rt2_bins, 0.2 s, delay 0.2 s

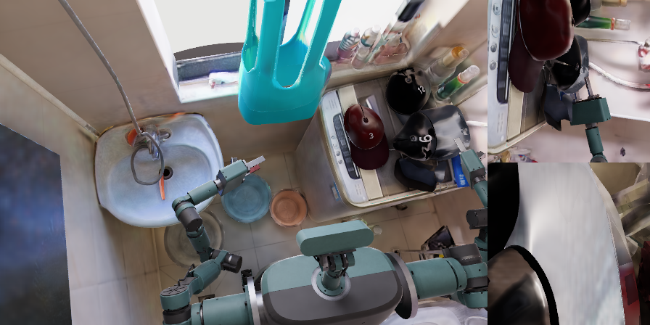R 382 -624 947, 94 -6 -34, -33 -48 -81, 47. L 411 105 1051, 35 -91 -23, 11 -20 97, 60. Camera 158 193 2127, 24 -4 -97, -17 -99 0

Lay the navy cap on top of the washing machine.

0 128 128 124 133 139 126 114 128 128 128 128 128 128 79
